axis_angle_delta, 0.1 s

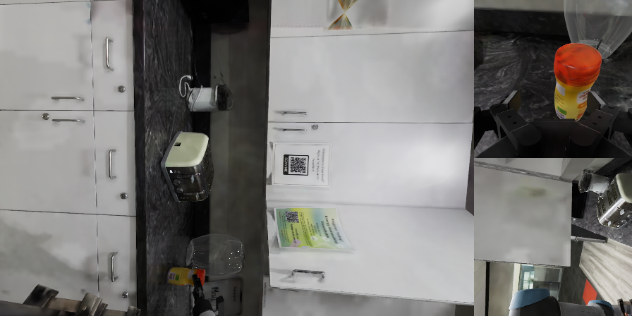R 338 -426 151, 73 -45 -51, -53 -85 -3, 85. Camera 194 561 394, 67 -73 -9, 8 -5 100

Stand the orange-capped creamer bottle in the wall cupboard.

position: -3.2 -2.2 -0.1; rotation: -0.65 -0.68 0.33 6.0; gripper: 8.5
